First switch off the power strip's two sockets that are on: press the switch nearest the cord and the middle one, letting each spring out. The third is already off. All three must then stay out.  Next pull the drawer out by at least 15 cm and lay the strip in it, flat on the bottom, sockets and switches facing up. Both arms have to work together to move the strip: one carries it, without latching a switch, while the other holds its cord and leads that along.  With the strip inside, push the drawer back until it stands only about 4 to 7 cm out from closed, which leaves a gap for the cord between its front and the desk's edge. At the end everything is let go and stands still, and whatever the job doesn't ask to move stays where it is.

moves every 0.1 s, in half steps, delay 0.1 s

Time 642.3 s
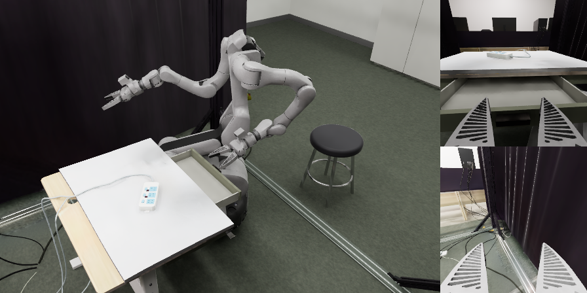C534 R328766755410542487484497599107e484751768 L489789650419530450447501585104e603702665 E500542

R539512410500486496494 L443460397500502498500
R539512408502486496491 L432472394498504498500
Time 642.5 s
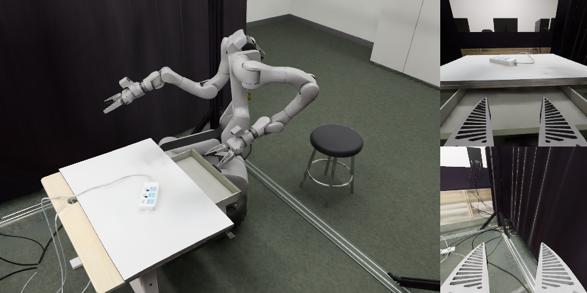C534 R332766746412543482479497598101e486751766 L484785639420531449447501585105e603698659 E500542

R539510406502486496494 L427472398
R537510410502488496491 L423472400496496498500e483512443
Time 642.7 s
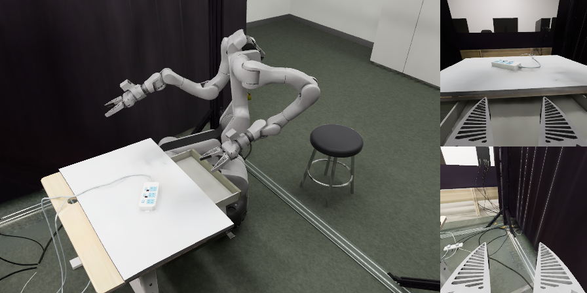C534 R336767736413544478474496596095e488752764 L477783627420531450448503585105e602698652 E500542

R537510412502488496494 L419470404494494498500
R537510410500486494491 L415470401492490498500
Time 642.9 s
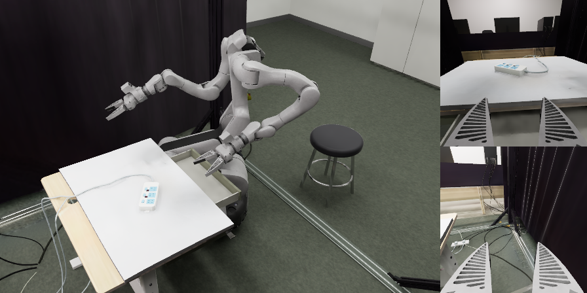C534 R338767729414545475470496595090e488752763 L472781619421531448446505584105e601699648 E500542

R537510410502486494494 L413470401490486497500
R535504408502486496491 L409470405488480495500e456600496
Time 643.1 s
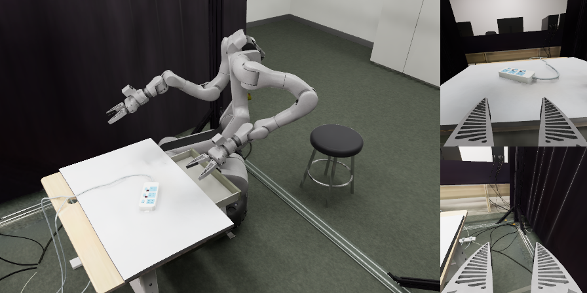C534 R342769719417547471465496594084e489751761 L464778609424531443443509582105e598704645 E500542

R533502410502488498494 L405468407488474493500e436626501
R533504410500488498491 L403468405488468491500
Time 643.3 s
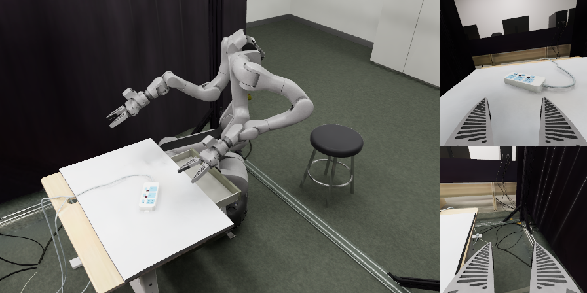C534 R346769710419548467461496592078e490751759 L455776599430531436437515576105e593715644 E500542

R535506408500486496494 L399466408487464489500
R535504410502486496491 L398466414491460485500e308678532
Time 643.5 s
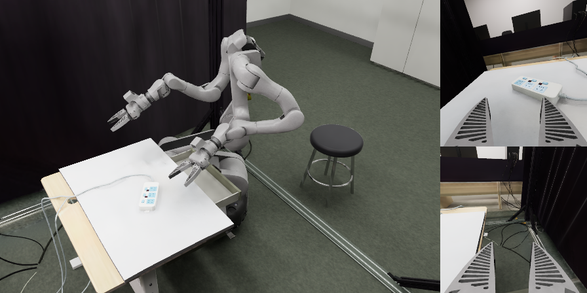C534 R350770698421549463455496589070e491750756 L445774586443530424427524564105e578734644 E500542

R535502408502486496494 L400470420495458484500e267660553
R533502408502486498491e491490487 L414478427505454482500
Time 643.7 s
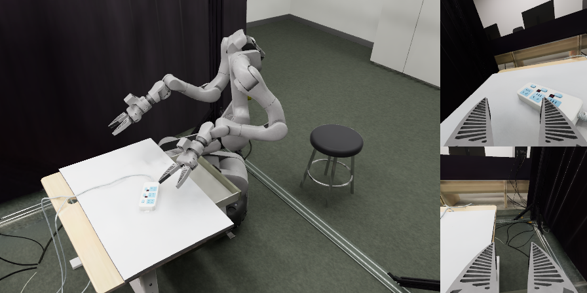C534 R354771689424551459451496587064e490749754 L437772578457531415421532552105e557749647 E500542

R533504408502486498494e489490487 L419482436511452483500
R531504412502486498492 L429484444521452485500e211522590
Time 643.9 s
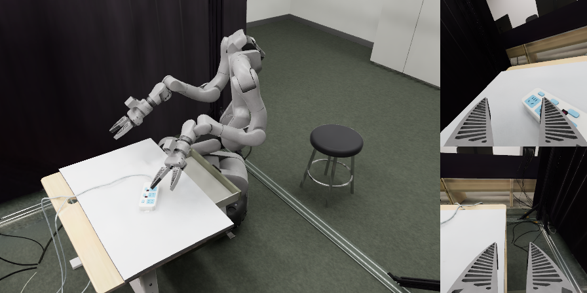C534 R357771681426552457447496585059e490748752 L432771572471535411417536541105e538757652 E500542

R533502408500486496495 L434498462531452488500
R535502404500486496494 L435504482540454492500
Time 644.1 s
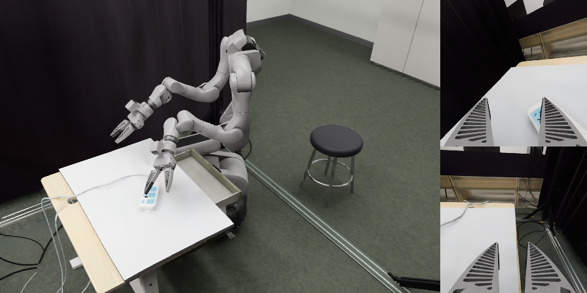C534 R361773670430553453442496582053e489746750 L428770563496544410412541524105e504756661 E500542

R537504404500486498500 L438500491544458496500
R537506404500486498495e485484485 L442496507550462503500
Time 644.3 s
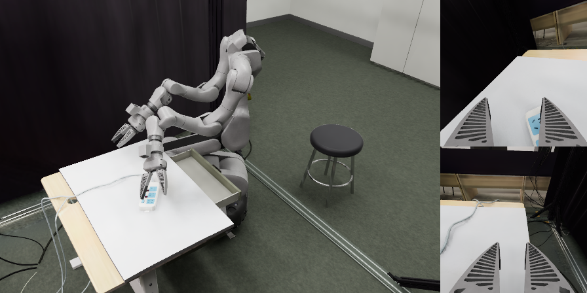C534 R365773661433554450438496579050e488744747 L426772560513557419410541514105e481746665 E500542

R537508406500486498500e479482487 L445490517554466507500
R531508414502488498500 L446484529555472515500
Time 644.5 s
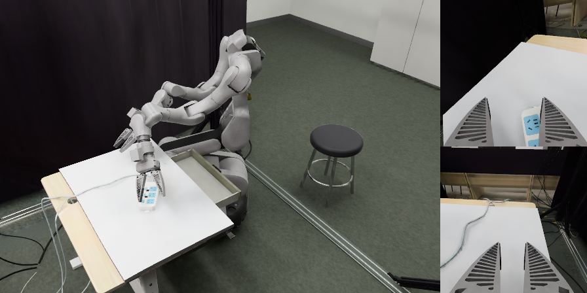C534 R370775651436555446434497575047e487743745 L424774561524571434409539509105e463731665 E500542

R535510412500486498500 L448478533555474521500
R539510408500486498500 L464482544557478525500
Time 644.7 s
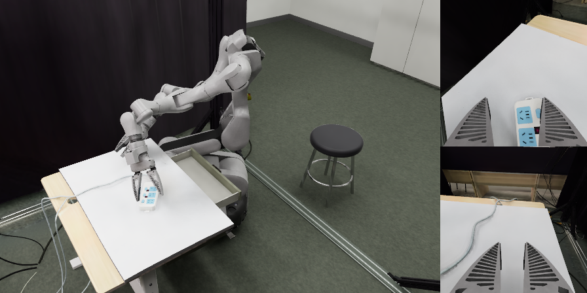C534 R373777642439556444431497572047e486740743 L422776565527584453406533507105e452714661 E500542

R539514410500486498500 L465482554556480531500
R537510416500488498500e477472483 L483492557546484531500
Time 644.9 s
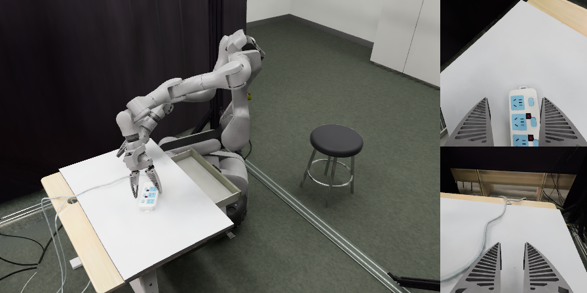C534 R377779634442557441428498569047e485738740 L420776571521594473403523506105e448701656 E500542

R532508428500490498500e473472487 L487498555538488530500
R513504453502492500500 L495510550529490524500
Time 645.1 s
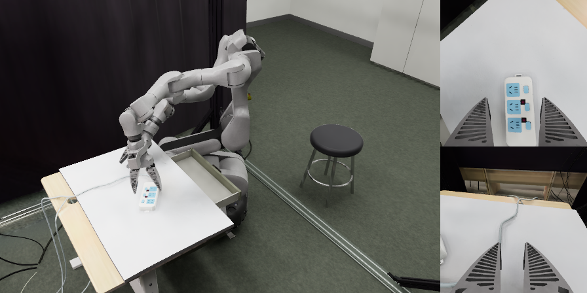C534 R381780626445558439425499566047e483735738 L421777577513598488401514504105e446692653 E500542

R514504457500494500500 L482498539521492523500
R514500467500496500500 L491500528513496515500
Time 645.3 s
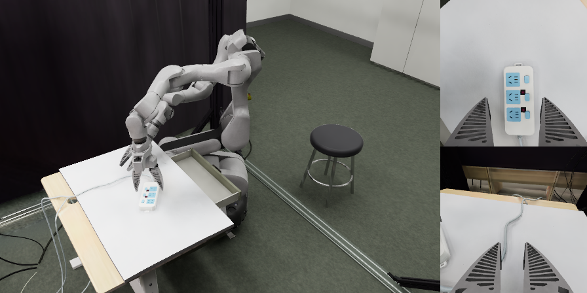C534 R382781622447558438424498565047e482733737 L420778581506600495400506502105e446686652 E500542

R511498479e482490501 L491498518509496511500
R505496488e482494507 L493500510506498506500
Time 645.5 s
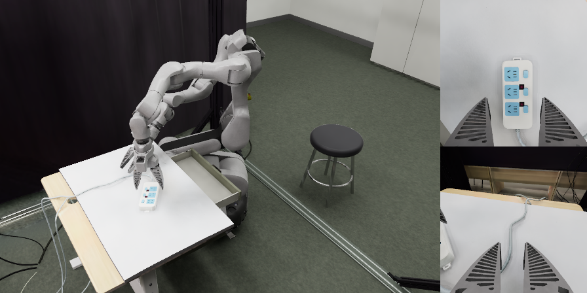C534 R385781619448558437423499563047e481732736 L419778583503600499400503501105e445683652 E500542

R488498505 L498500502
R496500502 L496500502
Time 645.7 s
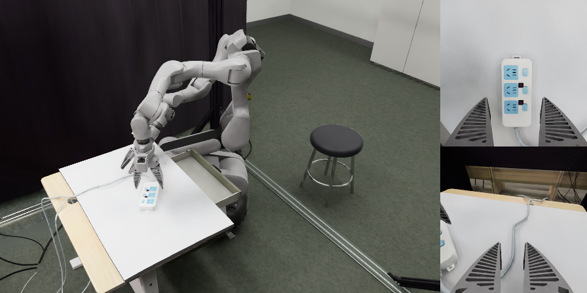C534 R384781619448558438423499564047e480732737 L419778583502600499400502501105e445682651 E500542

L496502504
L496502504
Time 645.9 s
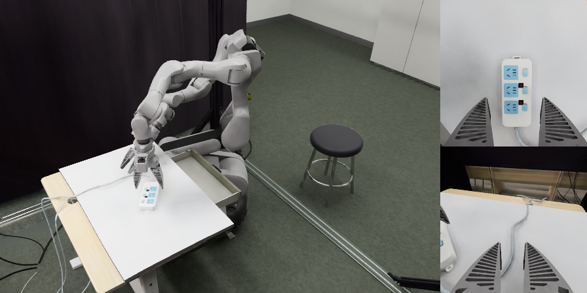C534 R384781619447558438423498564047e480732737 L419778583502600500400502501105e446681651 E500542

L496502504
L498502502
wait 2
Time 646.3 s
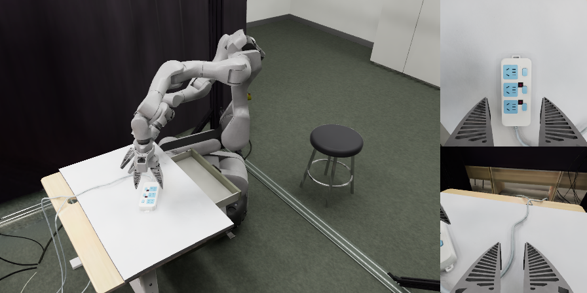C534 R384781619447558438423498564047e480731737 L419778583501600500400501501105e446682651 E500542

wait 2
R492510492500492498493 L496516498
R483520481500486498493 L494532496
R475526483500488500491 L496546494500498498492
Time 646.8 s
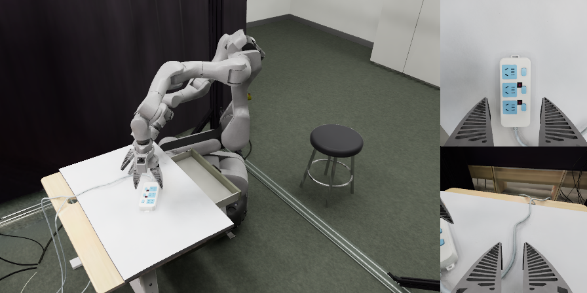C534 R383784617452559435420499560039e478729737 L418780583501600500400501501105e446683651 E500542

R479526479500488502494 L500554492500498498492e503508488
R487522487500494502493e480474493 L504544492500498498494e503496490
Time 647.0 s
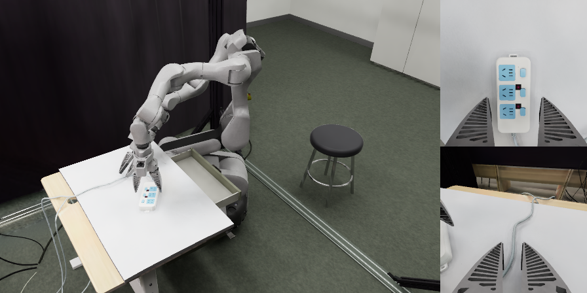C534 R381787616454559434418500557035e476727736 L418785583502600500400502501098e446685650 E500542

R492516496e486488499 L495522490
R490506503500500502486 L496506494498498502488
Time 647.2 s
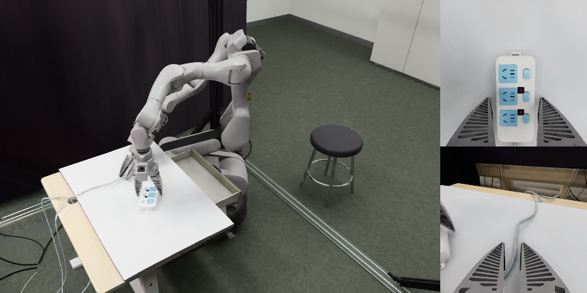C534 R381789614454558433417499556030e474725735 L418789583502600500400502500095e446685649 E500542

R494502502500500500488 L502502496498500500489
R500500500500500500490 L506496496500500498479e500474496
